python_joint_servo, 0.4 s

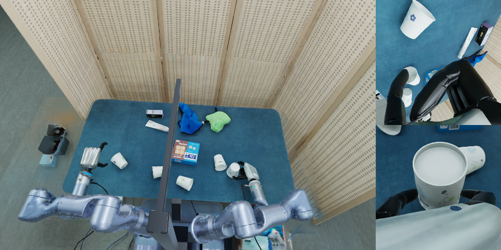R joints 15 -74 1 -94 -68 63 13, 343 -298 76, 17 74 -65, 97 -22 0, 61, tips 1 91 123, -7 140 145, -19 81 100, -37 87 95, -48 85 69. L joints -7 -64 -1 -94 87 90 5, 327 416 221, 51 -40 -76, 85 7 52, 95, tips 3 75 136, 11 156 145, 23 81 93, 34 84 74, 48 88 61. Camera -136 -42 1262, 55 3 -83, 7 -100 1
right.servo_j([0.269, -1.294, 0.018, -1.645, -1.186, 1.097, 0.225])
right.gripper.move(0.061)
right.move_thumb(0.001, 0.091, 0.123)
right.move_index(-0.007, 0.140, 0.145)
right.move_middle(-0.019, 0.081, 0.100)
right.move_ring(-0.037, 0.087, 0.095)
right.move_little(-0.048, 0.085, 0.069)
left.servo_j([-0.116, -1.120, -0.023, -1.639, 1.525, 1.570, 0.093])
left.gripper.move(0.095)
left.move_thumb(0.003, 0.075, 0.136)
left.move_index(0.011, 0.156, 0.145)
left.move_middle(0.023, 0.081, 0.093)
left.move_ring(0.034, 0.084, 0.074)
left.move_little(0.048, 0.088, 0.061)

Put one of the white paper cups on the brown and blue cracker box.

right.servo_j([0.470, -1.063, 0.121, -2.035, -0.915, 1.043, 0.005])
right.gripper.move(0.058)
